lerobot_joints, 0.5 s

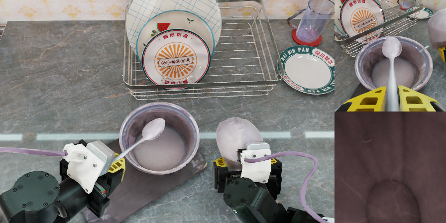R joints 55 71 14 16 46 29, 249 -157 77, 89 2 -45, 4 -100 5, 80. L joints -47 40 19 1 -11 -2, 210 102 176, 74 -58 -35, -63 -78 -2, 9. Camera -9 5 707, 52 0 -85, 0 -100 0
{"right_j1.pos": 54.5, "right_j2.pos": 70.8, "right_j3.pos": 14.5, "right_j4.pos": 16.0, "right_j5.pos": 46.2, "right_j6.pos": 28.7, "right_grip.pos": 86, "left_j1.pos": -46.8, "left_j2.pos": 39.7, "left_j3.pos": 19.0, "left_j4.pos": 0.5, "left_j5.pos": -10.9, "left_j6.pos": -1.9, "left_grip.pos": 10}

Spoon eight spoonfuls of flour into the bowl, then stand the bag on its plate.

{"right_j1.pos": 54.2, "right_j2.pos": 70.4, "right_j3.pos": 15.3, "right_j4.pos": 17.8, "right_j5.pos": 47.0, "right_j6.pos": 28.4, "right_grip.pos": 41, "left_j1.pos": -46.8, "left_j2.pos": 39.7, "left_j3.pos": 19.0, "left_j4.pos": 0.5, "left_j5.pos": -10.9, "left_j6.pos": -1.9, "left_grip.pos": 0}
